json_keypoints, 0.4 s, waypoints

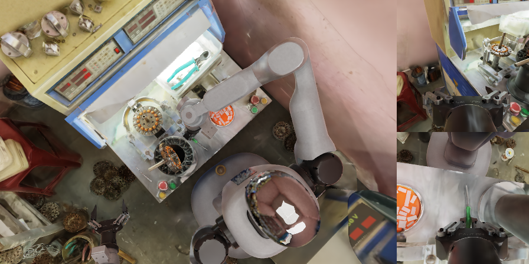R 336 49 14, -11 16 -98, -24 95 18, 13. L 295 438 167, 75 -32 -58, -39 -92 0, 101. Camera 189 106 1344, 11 -7 -99, -57 -82 -1
{"right": {"points": [349.3, 29.5, 131.9, 340.3, 33.0, 11.2, 332.3, 64.2, 17.2]}, "left": {"points": [205.2, 476.0, 236.6, 271.4, 382.3, 166.6, 318.6, 493.7, 166.6]}}

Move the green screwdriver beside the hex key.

{"right": {"points": [350.0, 22.3, 142.3, 339.3, 31.8, 22.7, 334.4, 50.8, 26.4]}}
